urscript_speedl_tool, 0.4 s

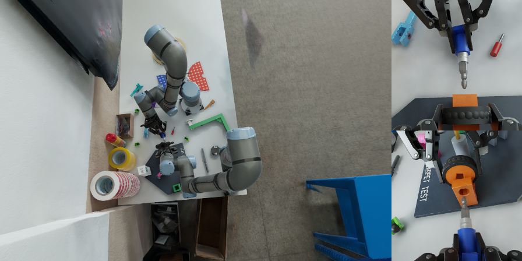R -222 1376 342, 38 68 -62, -92 27 -27, 23. L -192 1361 244, -14 87 47, 96 0 27, 57. Camera 1429, 0 96 26, 100 0 0

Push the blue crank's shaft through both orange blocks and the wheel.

speedl(in_tool([0.000, 0.000, 0.000, 0.00, 0.00, 0.00]), a=5) # right
rq_move(253) # right
speedl(in_tool([-0.005, 0.000, 0.009, 0.00, 0.00, 0.00]), a=5) # left
rq_move(207) # left
